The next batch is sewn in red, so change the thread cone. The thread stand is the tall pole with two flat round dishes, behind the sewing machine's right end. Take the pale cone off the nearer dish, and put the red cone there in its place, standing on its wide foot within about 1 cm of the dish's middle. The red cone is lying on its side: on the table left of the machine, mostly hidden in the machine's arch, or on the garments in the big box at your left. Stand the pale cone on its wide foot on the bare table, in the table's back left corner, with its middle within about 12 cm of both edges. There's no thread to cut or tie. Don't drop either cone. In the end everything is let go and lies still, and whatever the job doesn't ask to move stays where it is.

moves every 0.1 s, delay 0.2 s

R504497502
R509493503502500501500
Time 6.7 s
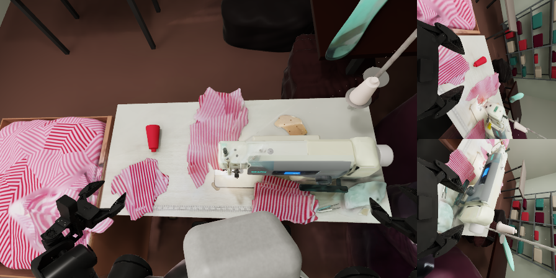C569 R612712280474559576594497534093e573694171 L391712289534558574590503456093e419694177

R519484507504501501500
R527479510506502502500e523497508
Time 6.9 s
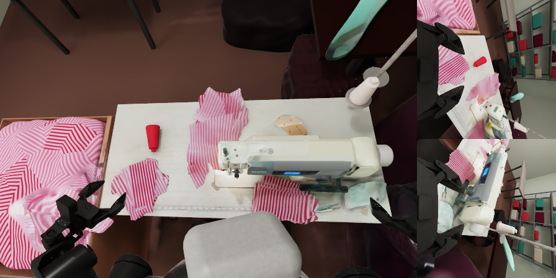C569 R613711280474559577594497534093e574694172 L391712289534558574590503456093e419694177

R533472518508502502500e529497515
R538471523508503502500
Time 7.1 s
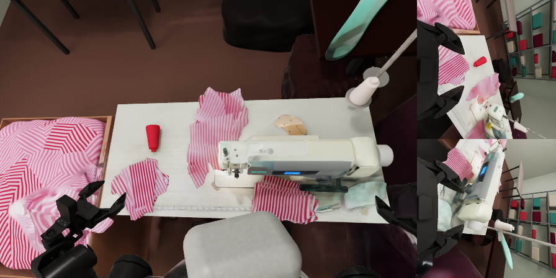C569 R617708282474556579594498533093e577694174 L391712289534558574590503456093e419694177

R530472535510504502500
R523475543511505502500
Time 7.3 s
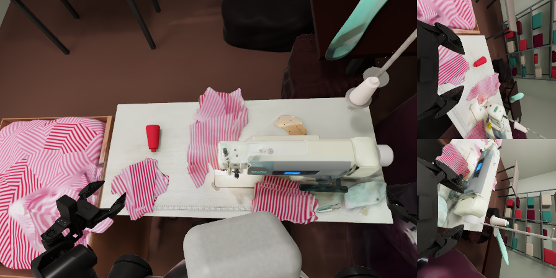C569 R625701287474550583595498531093e584694178 L391712289534558574590503456093e419694177

R510482554510505502500
R502487561510506502500
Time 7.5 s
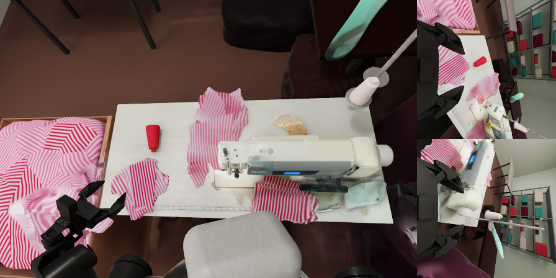C569 R630696295477543587596496527093e587695185 L391712289534558574590503456093e419694177

R493493564508507502500
R489497564505509502500
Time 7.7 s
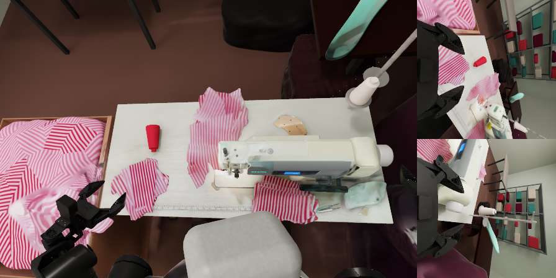C569 R632694304480539590597496523093e588697191 L391712289534558574590503456093e419694177

R483502563499510501500
R479505562495511502500e501503545
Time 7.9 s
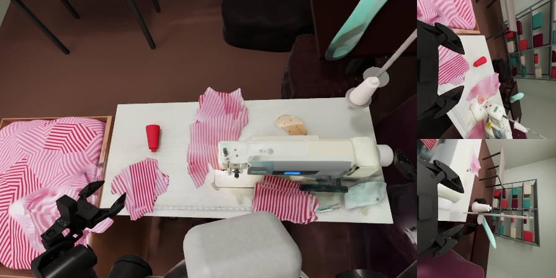C569 R631694316486534593599496516093e587700199 L391712289534558574590503456093e419694177

R475508560491512502500
R473512557487514502500
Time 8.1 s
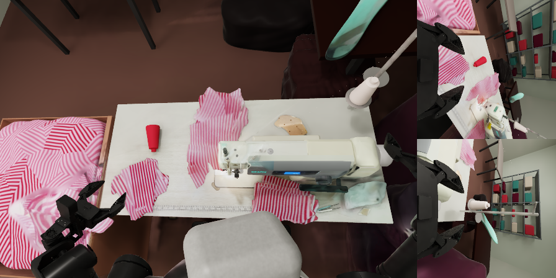C569 R628696331496538592600499505093e587701210 L391712289534558574590503456093e419694177

R473508550488511501500
R476504543491509501500
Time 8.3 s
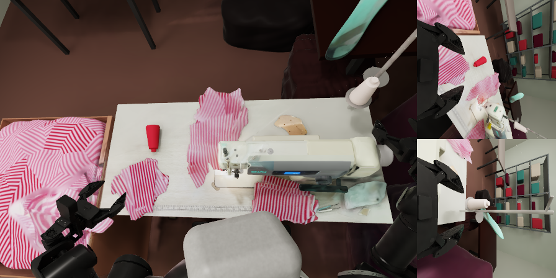C569 R624701341506548588600500493093e586700222 L391712289534558574590503456093e419694177

R485504529493506501500
R487502520496503501500
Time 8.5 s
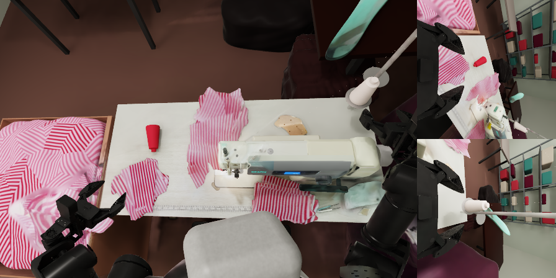C569 R620702349512554583599500485093e585699233 L391712289534558574590503456093e419694177

R497500509
R497500503
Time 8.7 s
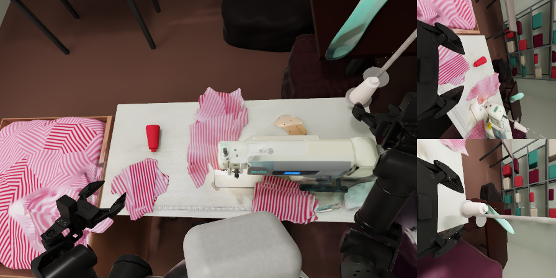C569 R618702353514557581599500483093e583698239 L391712289534558574590503456093e419694177

hold
hold
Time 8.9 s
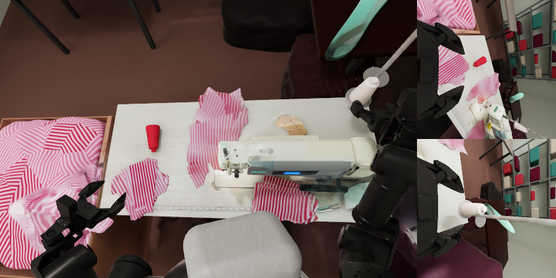C569 R617703354514557581599500483093e583697240 L391712289534558574590503456093e419694177

R501504504
R501508508
R502518516
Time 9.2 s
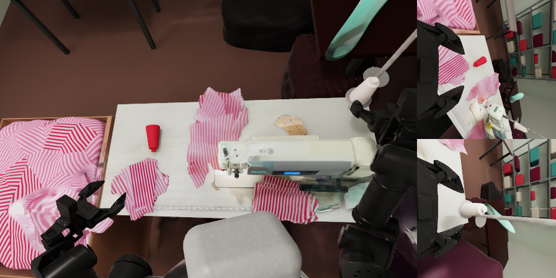C569 R617703355514557581599500483093e582697241 L391712289534558574590503456093e419694177

R503523522
R503526523
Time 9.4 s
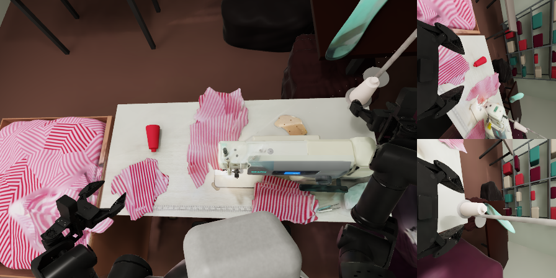C569 R618705357514557581599500483093e582697241 L391712289534558574590503456093e419694177

R503522523
R503518521
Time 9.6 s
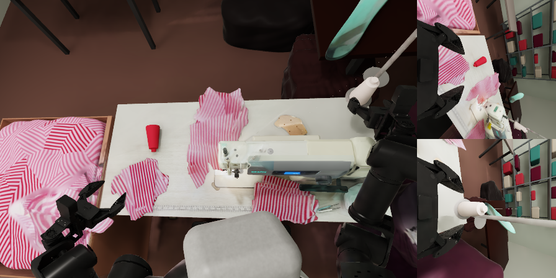C569 R619711362514557581599500483093e580697243 L391712289534558574590503456093e419694177

R503516520
R502512515
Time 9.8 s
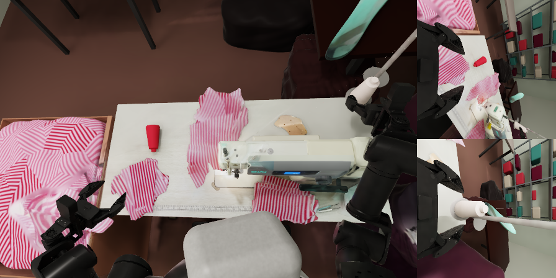C569 R619714367514557581599500483093e580696245 L391712289534558574590503456093e419694177

R501508510
R501503505500500500460e506497501
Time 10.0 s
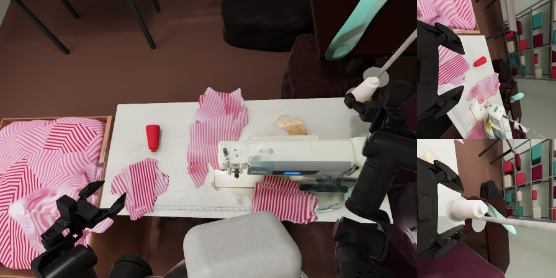C569 R620716369514557581599500483093e580695246 L391712289534558574590503456093e419694177

R500501502500500500460e506498499
R502500499499500500460
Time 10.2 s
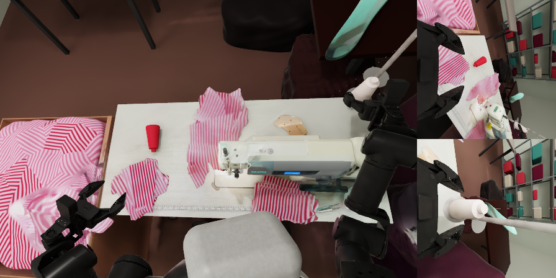C569 R620718371514557581599500483090e580695247 L391712289534558574590503456093e419694177

R500501499499500500460
R500501500500500500460
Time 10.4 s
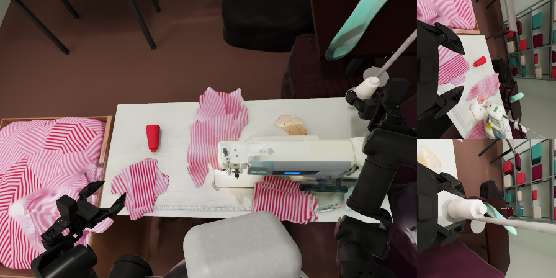C569 R620717372514557581599500483066e581695247 L391712289534558574590503456093e419694177

R500501500500500500460
R500501499500500500460
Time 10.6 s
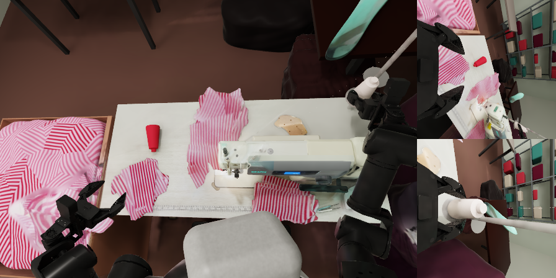C569 R620717371514557581599500483061e581694247 L391712289534558574590503456093e419694177

hold
hold
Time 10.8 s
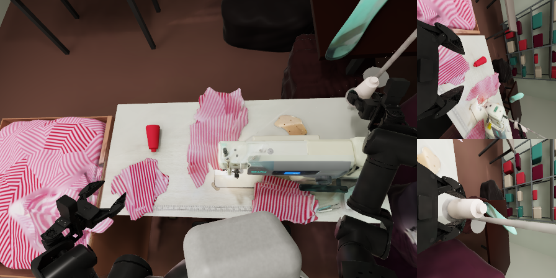C569 R620717371514557581599500483061e581694247 L391712289534558574590503456093e418694177

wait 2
R499498500 L504498503500502499500
R499495500 L507497507501504499500
R495489500500498500490 L516493516502509497500
R491484500501497499490 L523491522502513496500e472496514
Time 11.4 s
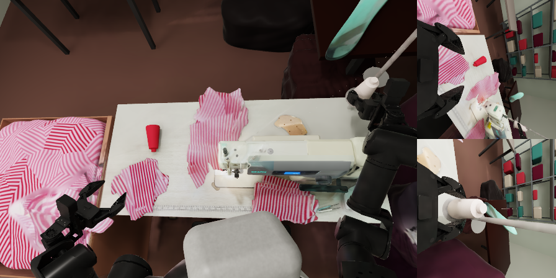C569 R620717371514557581599500483061e581694247 L392711290536558574589503455093e418694177

R479478502503491499490 L532486531502518495500e463496525
R468478502503487499490 L537485535502521494500
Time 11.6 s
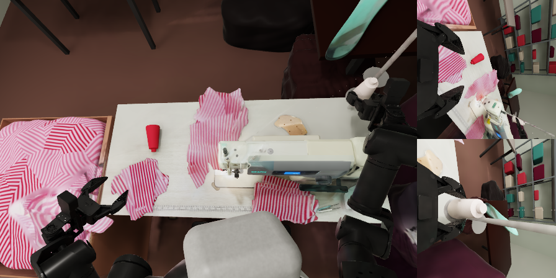C569 R619716370513558580599501484061e582694247 L396710293542555572586501448093e414694180

R457484501504481498490 L542482538503522494500
R447487502505477497490e518499484 L543481537503521494500
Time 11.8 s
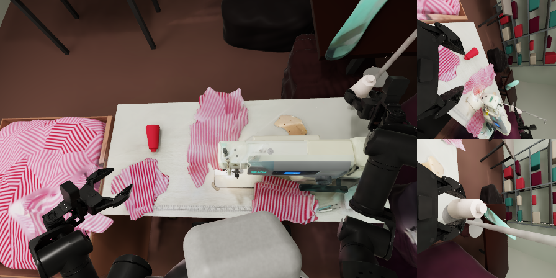C569 R612711371505556582600501493061e584694245 L405706301557552564576498435093e405694188

R442491499504475497490 L545477534503521496500
R439492499504474497490 L545476532503520497500
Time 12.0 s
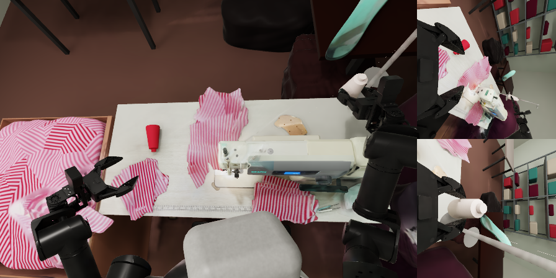C569 R604709371495554584600500506061e586694243 L411703307565549558568497427093e400694195

R438490497503474497490 L547473528502518499500
R438490494501475498490 L548472526501517500500
